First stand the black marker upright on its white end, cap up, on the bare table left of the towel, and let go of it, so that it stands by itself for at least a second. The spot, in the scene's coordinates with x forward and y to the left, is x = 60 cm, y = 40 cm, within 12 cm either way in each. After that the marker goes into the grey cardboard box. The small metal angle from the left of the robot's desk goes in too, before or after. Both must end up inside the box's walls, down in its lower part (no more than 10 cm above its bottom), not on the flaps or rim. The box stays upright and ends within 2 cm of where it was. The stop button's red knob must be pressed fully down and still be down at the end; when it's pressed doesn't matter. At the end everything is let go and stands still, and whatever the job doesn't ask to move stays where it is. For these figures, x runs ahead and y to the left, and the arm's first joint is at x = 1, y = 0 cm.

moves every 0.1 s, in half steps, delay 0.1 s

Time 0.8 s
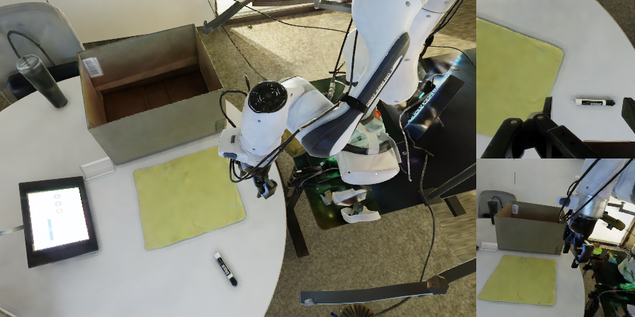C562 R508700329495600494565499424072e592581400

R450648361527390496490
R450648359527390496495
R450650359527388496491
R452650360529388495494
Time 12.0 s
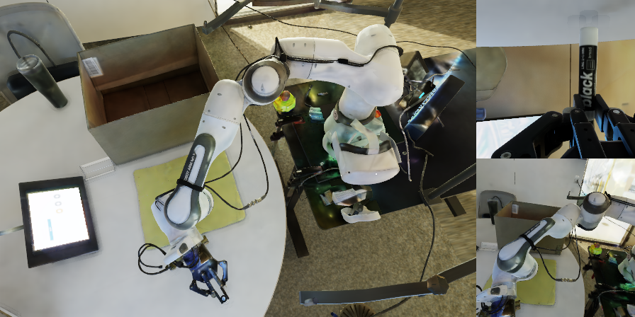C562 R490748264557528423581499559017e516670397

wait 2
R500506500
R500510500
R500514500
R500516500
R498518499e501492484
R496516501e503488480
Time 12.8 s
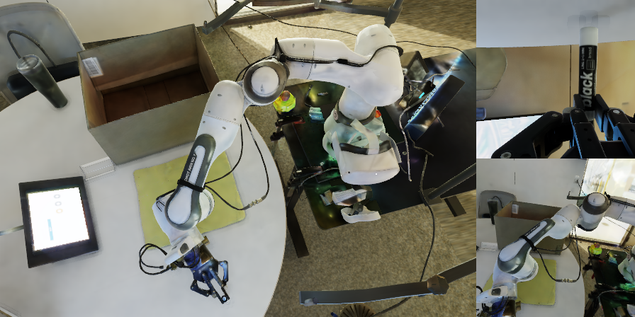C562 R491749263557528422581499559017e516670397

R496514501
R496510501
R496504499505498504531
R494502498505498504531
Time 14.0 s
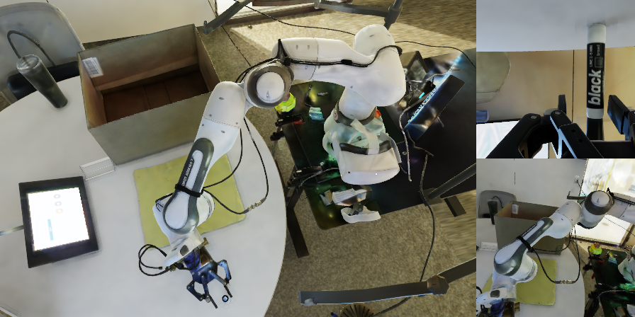C562 R490750262555530422582500558047e516666393

R511500504
R509500503e500498500
R509500503
R511500504
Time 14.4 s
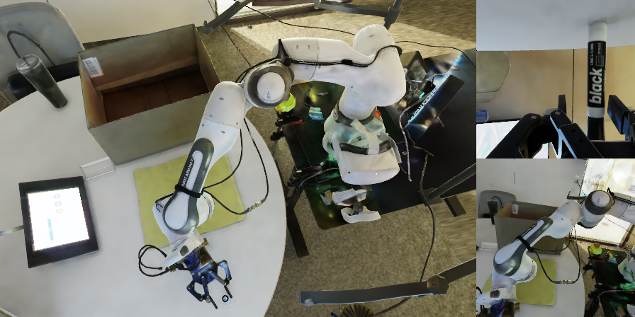C562 R490750262555529422582500558047e516666392

R509500503
R505500504
R503500503
hold
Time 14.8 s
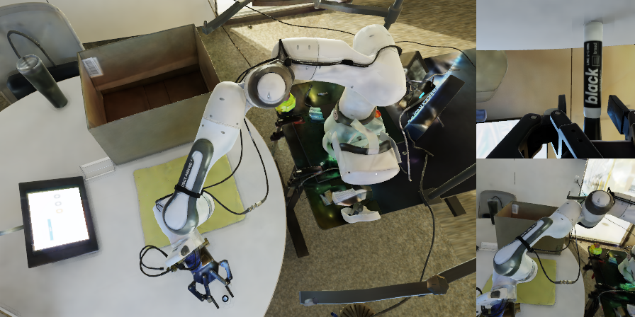C562 R491750262556529422581499558047e516666392

hold
hold
R502500501500500500460
R503498503500500500460
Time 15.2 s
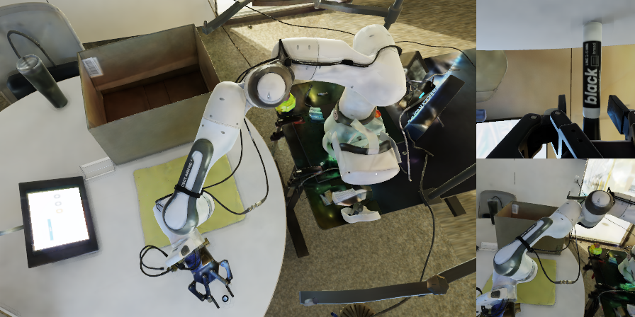C562 R491750262556528422581499558046e516666392

R505500504500500500460
R505500504500500500464
R505492504500500500473
R503484503500500500482
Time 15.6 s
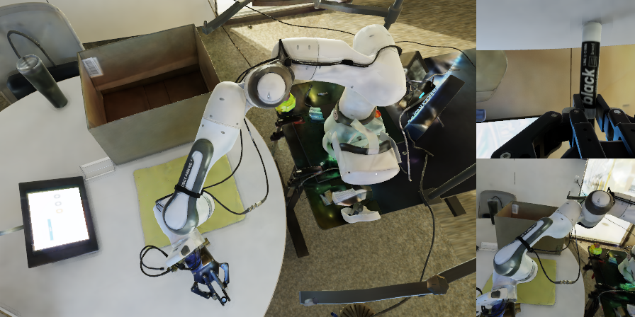C562 R491750262556528422581499558017e516665392

R497464514504506499482
R492444523510512501482e495420534
R475422551523526501490e499370561
R465410575535538503490
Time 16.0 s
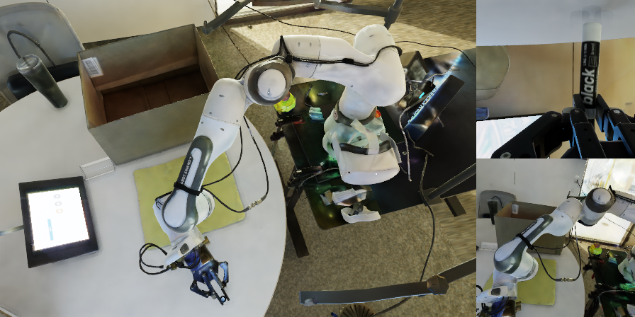C562 R490746263554528421583499556017e516661394

R451404614554554503490
R447404645567566501490
R445406669578576501490
R445410684584580501490
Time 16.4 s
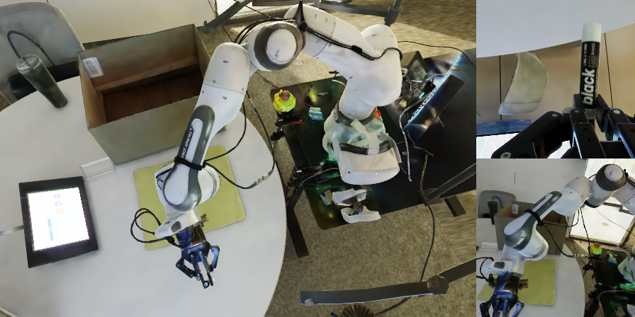C562 R478733275531545416595490530017e519638403

R443410690589586500490
R438410690589588500490
R459422636566568503490
R456412626560568503490
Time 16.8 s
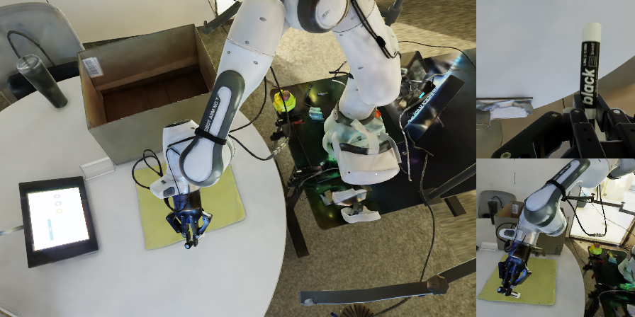C562 R466724302503575434598484486017e535608403

R454420618552568501490
R464444595542556499490
R456442607535564495490
R449442620532574487490
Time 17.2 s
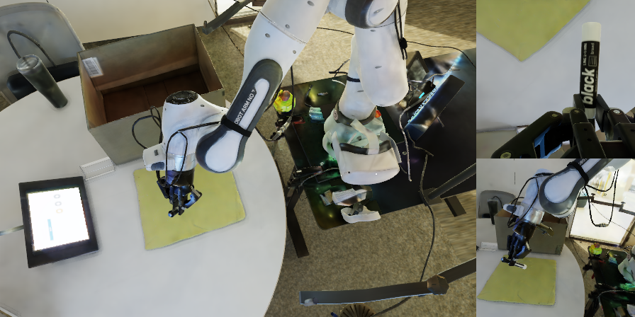C562 R456712321485589457587492452017e552594396

R435438643526586479490
R424432652521592475490
R415428653513596473490
R407430652511600472490
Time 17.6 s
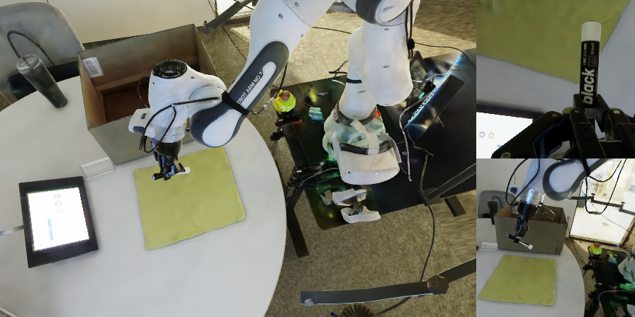C562 R446702345480595476558492419017e558591397

R404434649511600474490
R399440645511600474490
R397454643511598472490
R395470644513598473490
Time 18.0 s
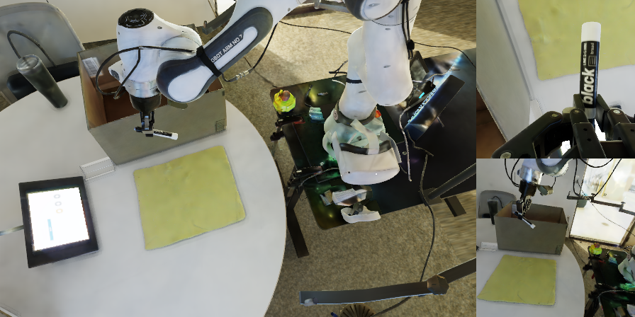C562 R434688373484598488508489401017e556591401

R399500650514600471490
R406526656516602472490
R423562660516602470490
R435588662515602469490
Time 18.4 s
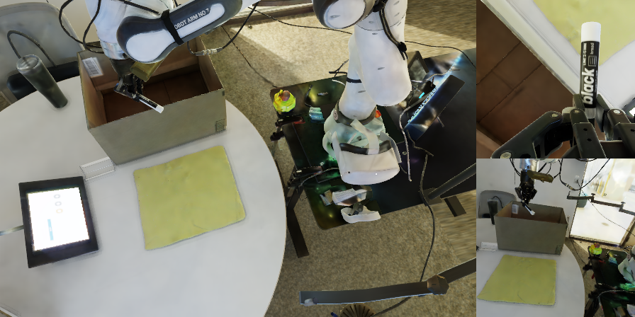C562 R425683399495600495457494410017e546598404

R449610658514600471490
R457622652511600472490
R464634632510590476490
R469642612508580477490
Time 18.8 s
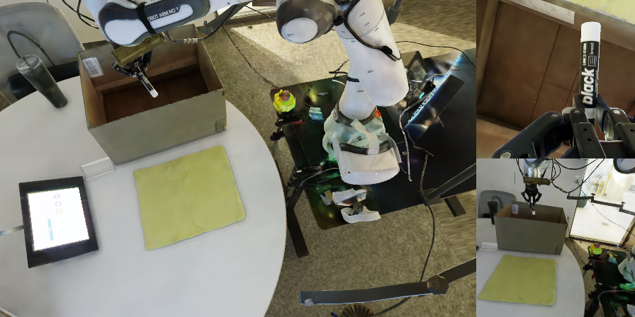C562 R421694427509600499419507442017e533611409

R475660576508562482490
R480676548507548485490
R485692512506530489490
R489700488504518495490
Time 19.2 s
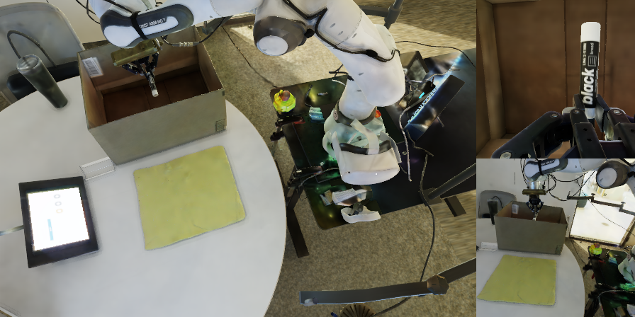C562 R421714442518598497406516470017e524625415

R489698477504510499490
R492694472504506501490
R497676470
R500660468
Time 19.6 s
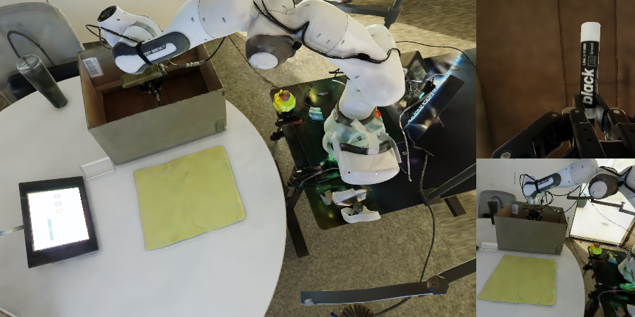C562 R422739443520598497405519474017e519636416

R497630470
R497606472
R494578473
R490560473
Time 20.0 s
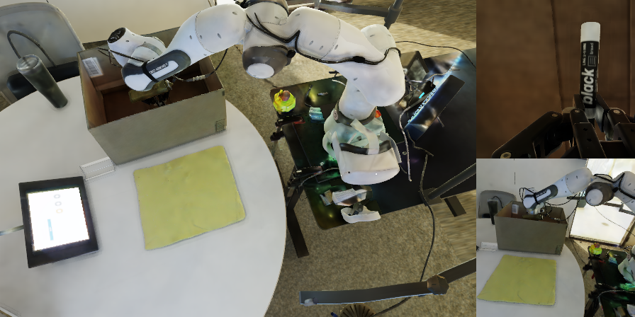C562 R423755442520598498405519474017e517643416

R490546473
R488538473
R488536473
R488536473
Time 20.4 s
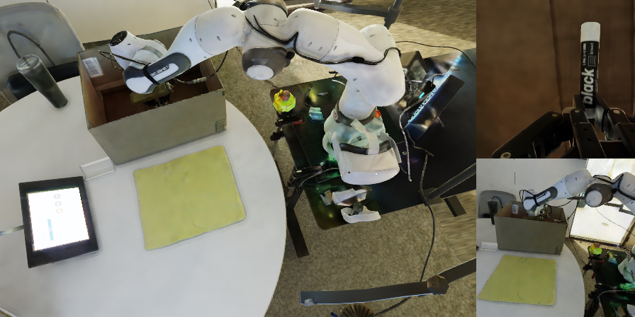C562 R423757442520598498405519474017e517645415

R490538473
R490538473
R492536478
R495526490
R496512501
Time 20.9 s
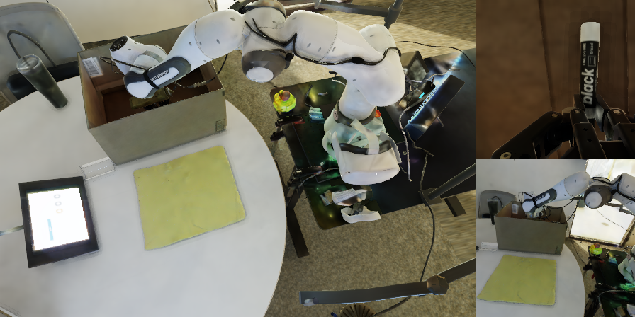C562 R422761438519598497405518476017e516647415

R498500506
R499492508
R502492507
R504494506
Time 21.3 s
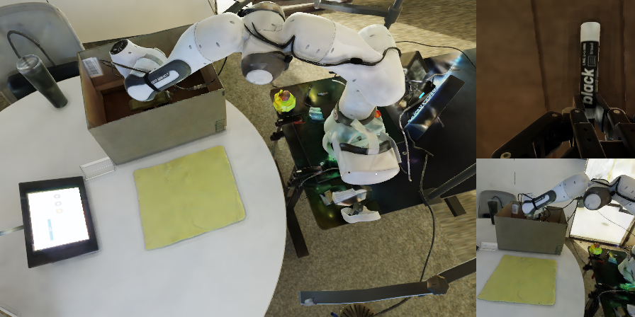C562 R421762438519598498405517476017e516648415

R507496504
R506496500
R507496498
R505496497
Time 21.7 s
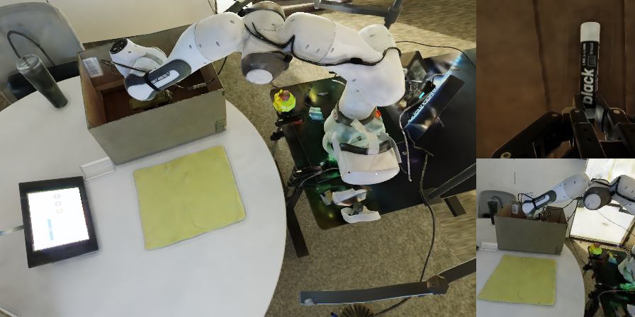C562 R421762439519598498405518476017e516648415

R506496496
R505496497
R505496497499500497530
R505496497499500497530
R505494497499500497530
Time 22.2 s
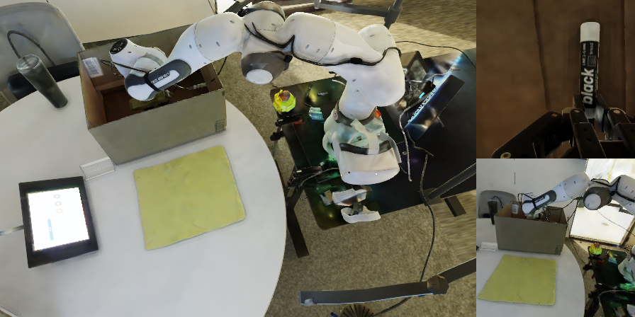C562 R421762439519598498405518476021e516648415

R504494499500500500522
R503488499500500500513
R503484499
R506458494
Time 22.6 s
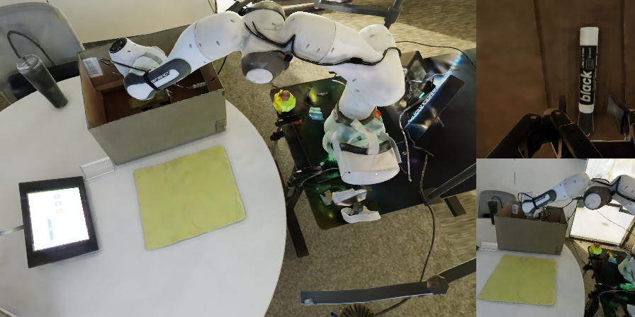C562 R421761439519598498405518476047e516647415

R510434489
R516394478
R522364467
R530336453
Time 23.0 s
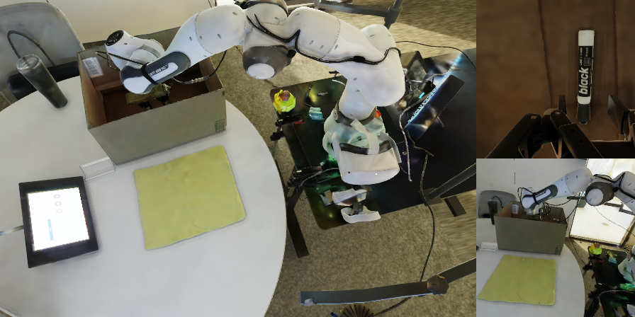C562 R420751438518598498405517476047e518641415

R537320445
R551320437501498496500
R560324429499494496500
R577340414496484492500
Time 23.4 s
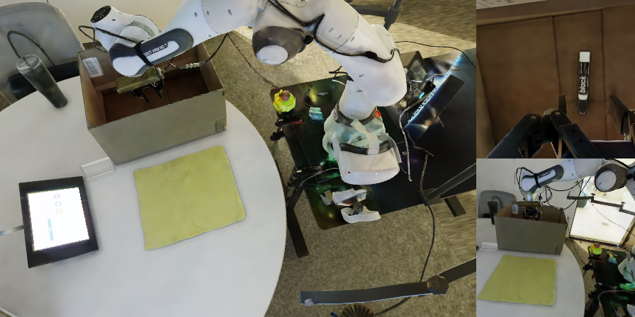C562 R423724429519598497405518474047e524625411

R589352403493476489500
R606384386488466485500
R616410374484456484500
R623452364480450483500
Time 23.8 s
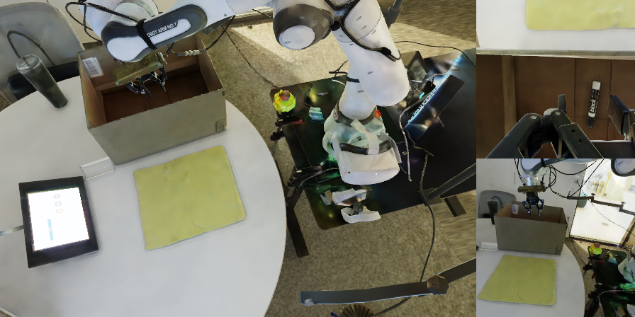C562 R434701414526597496410522463047e533610406

R629482362478446484500
R633520361478444484505
R635546362478444484505
R639566361479444482508
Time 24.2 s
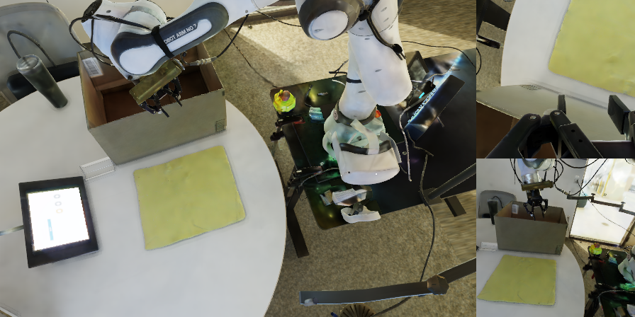C562 R453696391537593494425525439050e542601401

R638578358476444484500
R632580363475444485506
R629578368474446489500
R632568377472448489500
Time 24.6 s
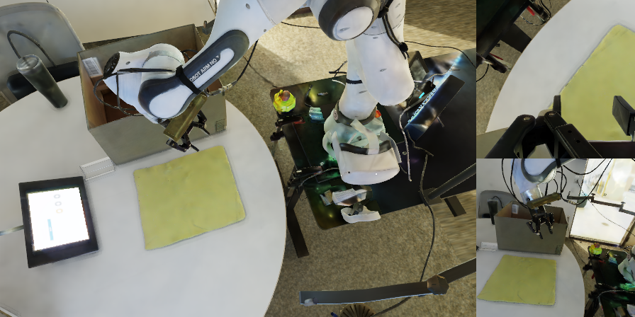C562 R475706368550587498450527418057e547598396

R635558385470450488500
R646546397468452487500
R657536403468452487500
R663530409468454487500
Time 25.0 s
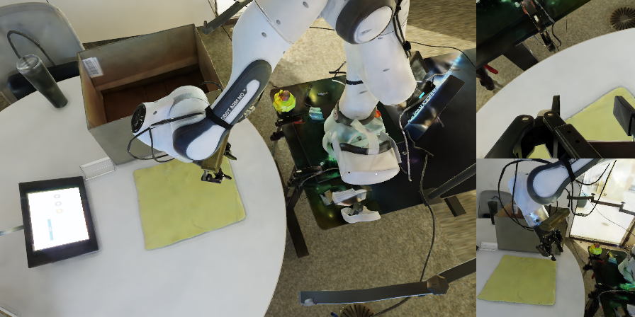C562 R499714351559581505479522405058e551597391

R666526412466454487500
R661528421468458487500
R653532427470462488500
R637544438473472491500
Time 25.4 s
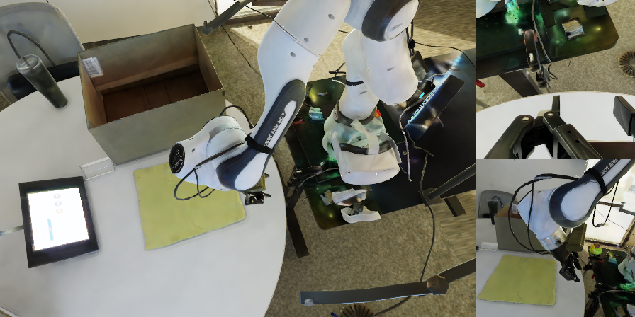C562 R526718339564575514507512401058e557594387

R621552446475480494500
R592556459480490496500
R569556470484498499500
R537544477485504501500
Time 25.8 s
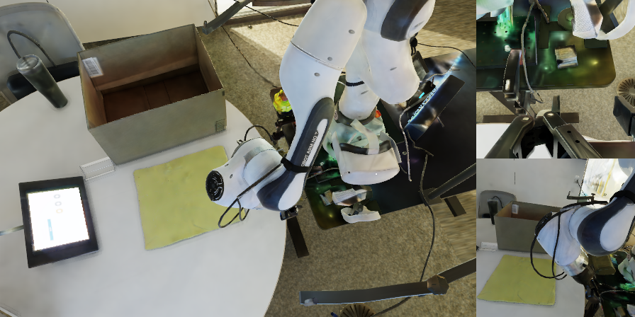C562 R546725333566573519522506403058e560593384

R518536479487506502500
R501524477487508502500
R492516474487508502500
R488510473487510500500
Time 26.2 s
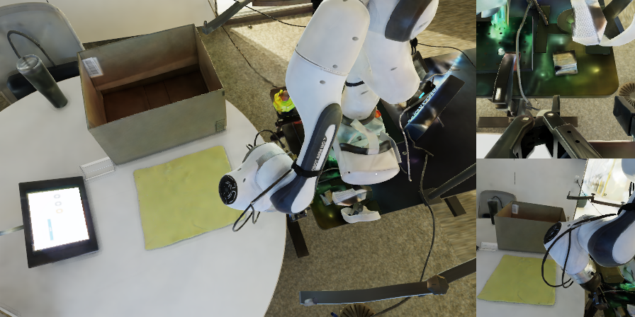C562 R552729334566573520524505403058e561593383

R486508472489510501500
R486508472489510501500
R485508474489508501500
R485508480491508501500
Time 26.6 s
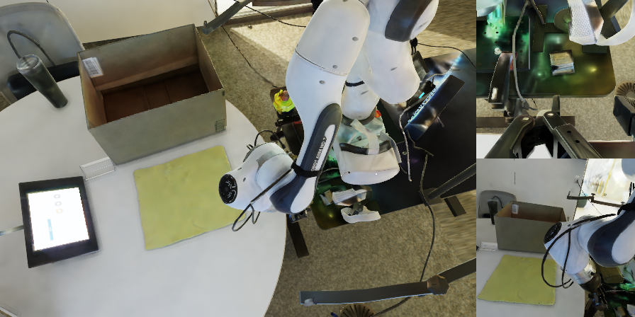C562 R552729332566573517523503403058e561593383

R489508488494504500500
R494506494
R499504496
R501504496
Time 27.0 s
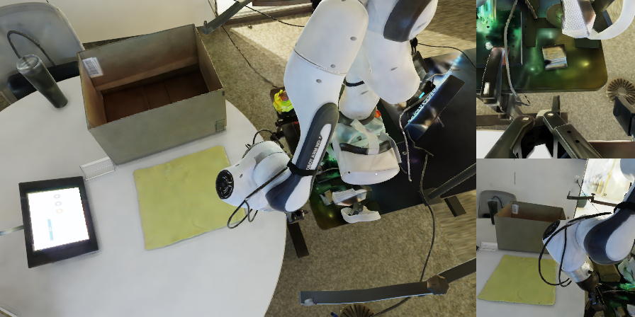C562 R550729331566574513520499402058e561593383

R501504496
hold
hold
hold
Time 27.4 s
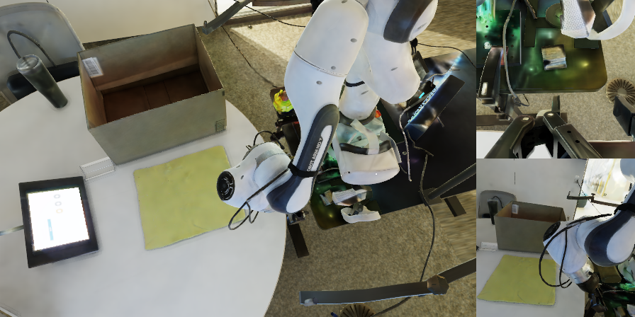C562 R551730331566574513521499402058e561593383

R496498499
hold
hold
hold
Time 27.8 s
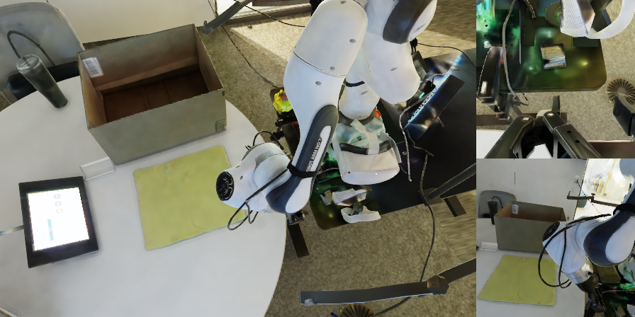C562 R550730330566574513520499402058e560593383

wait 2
R506504508503498497500
R513510513503498492500
R528526530506492481505
R542538546508488469505
R549550556509484461507
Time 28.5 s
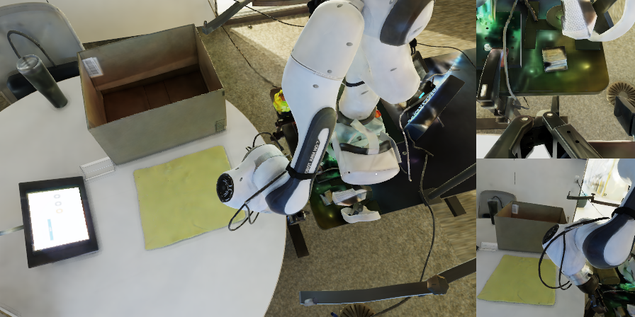C562 R553732332569571515521500402061e558595382

R549556561510482457500
R536548550510484465500
R523536539507486473500
R508518526504488482500
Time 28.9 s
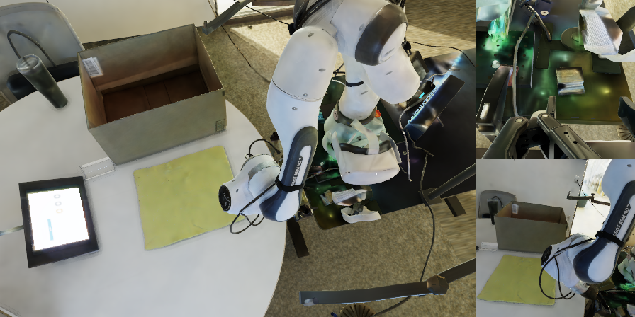C562 R561739339579557522527499404066e550602378

R499502516501492490500
R492492512501494496500
R492488512501494498500
R491488514501494498500
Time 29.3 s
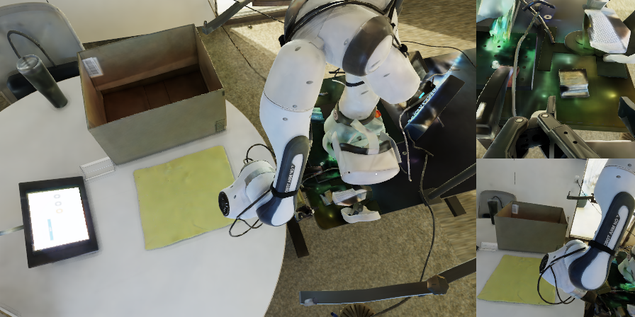C562 R562742340582552523529498404066e546606376

R493490515503494499500
R496492513
R497494508
R501496504
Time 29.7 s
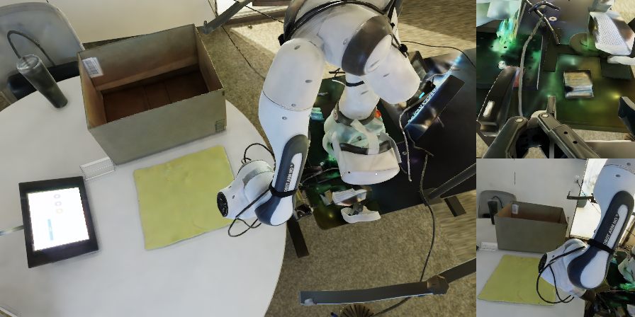C562 R561741341582552526531499405066e546606376

hold
hold
hold
hold
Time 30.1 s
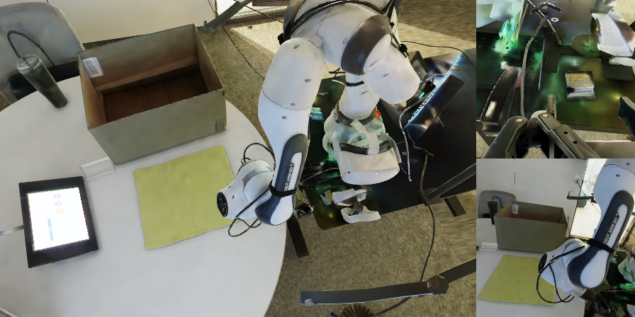C562 R561741341582551526531499405066e546606376

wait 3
R506502502
R511506504
R529518508
R544528513
R558540517
R566550516
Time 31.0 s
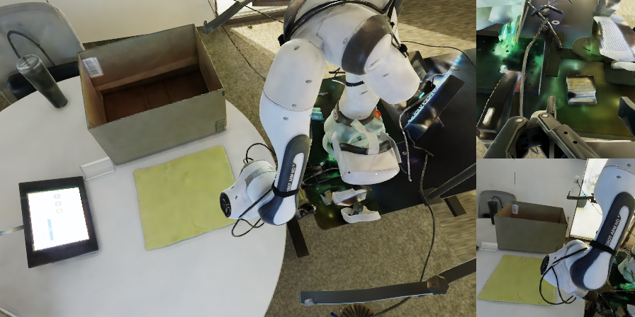C562 R564742343582551527532499405066e546606376

R571554515
R571554513
R566552510
R563550506497506501500
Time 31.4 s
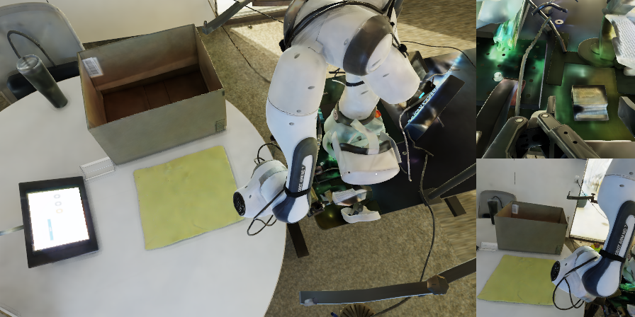C562 R573747347581551529533500406066e546607376

R554544501497506501500
R547538499496506501500
R534530494496506501500
R526524492496506501500
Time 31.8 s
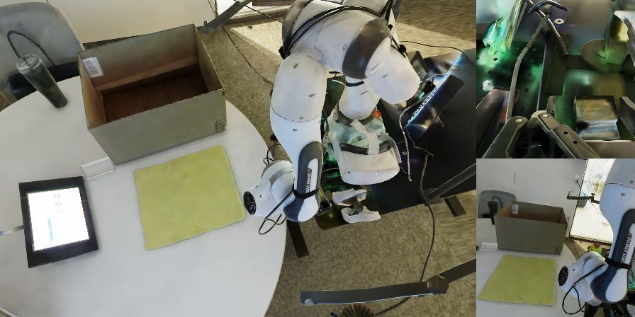C562 R580751349581551529533501406066e545608374

R518520491496506501500
R512518489495506503500
R512518489495504503460
R510516489496504501460
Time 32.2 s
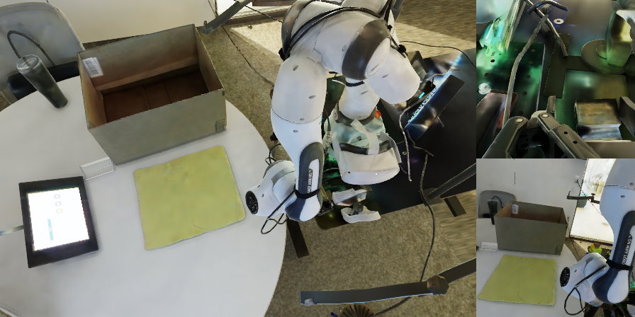C562 R581752349581551528533500405065e545609374

R511514491497504501460
R506510496498502499460
R502508501500502500460
R497508501499500502460
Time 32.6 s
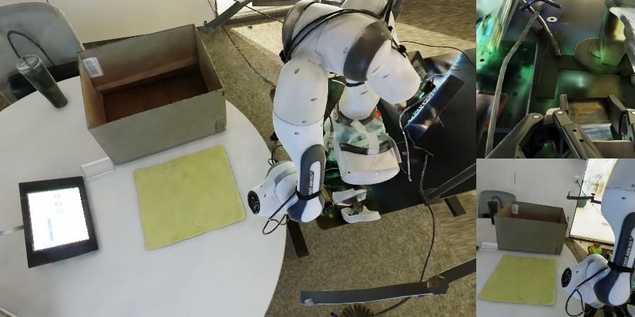C562 R583753348582551526531499405044e546609373

R497508501499500502460
R497508501499500502460
R497508501
R497508501
R497508503
R497508503
R497508503
R497508503
R497508503
R497508503
R497508503
R497508503
R497508503
R495504503
R493502502
R480494497
R468486494
R446472486
R425460479
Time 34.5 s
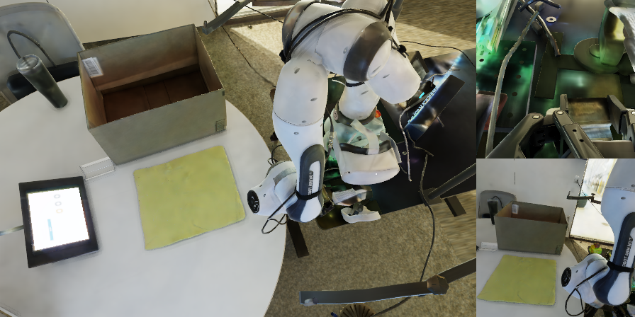C562 R582753347582551525530499405044e546609373

R402444478
R389432480
R374422494503498499490
R363416505506500500490
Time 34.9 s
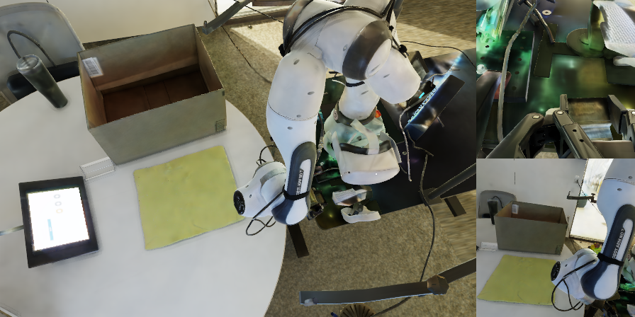C562 R570749342582553523528498404044e546608375

R344410524510510501490
R327404537515520505490
R313402549522534510490
R305402555527546513490
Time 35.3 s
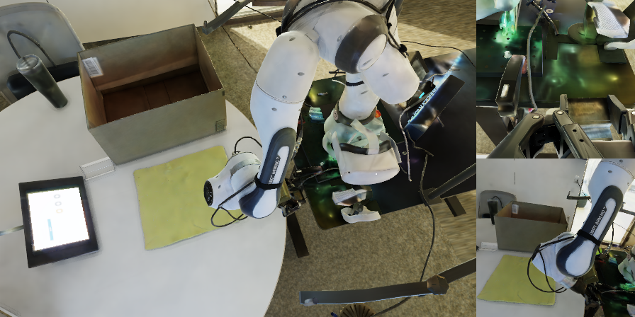C562 R549739342582554517521499402044e545606379

R299404557531556515490
R300406555533562515490
R304408550534566513490
R306408545534570513490
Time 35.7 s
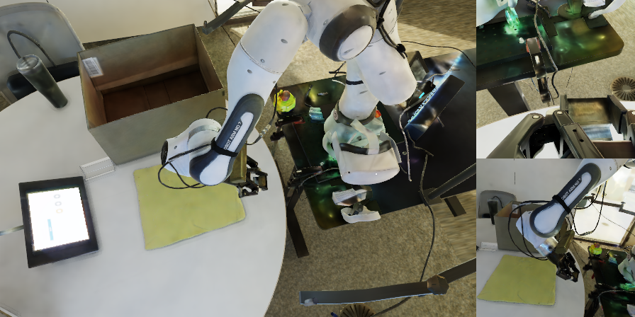C562 R518728350579562500493510401044e542604388

R308408550534572511490
R310408559532574511490
R320408577532574511490
R330410593530574510490
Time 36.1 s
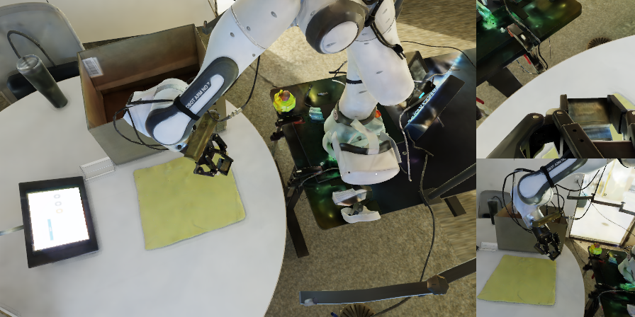C562 R489716357568571482457519412044e540604394

R345410611529574508490
R355410624529574508490
R361408633529574508490
R366406636527574509490
